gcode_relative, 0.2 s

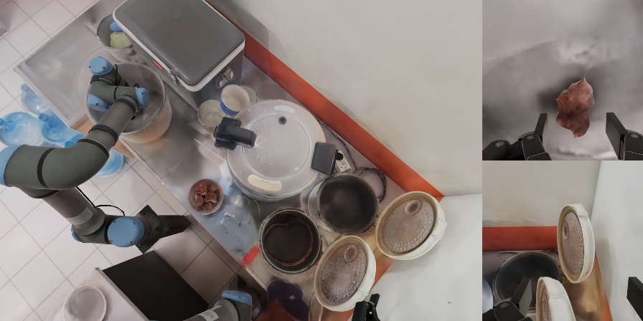R 466 -377 569, 85 -2 -53, -1 -100 2, 87. L 374 807 72, 0 0 -100, -98 20 0, 57. Camera 365 30 1225, 15 15 -98, 71 -70 0

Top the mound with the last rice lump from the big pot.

T2 G91 G1 X0.0 Y-0.3 Z-2.4 A0.0 B0.0 C0.0 S56.5
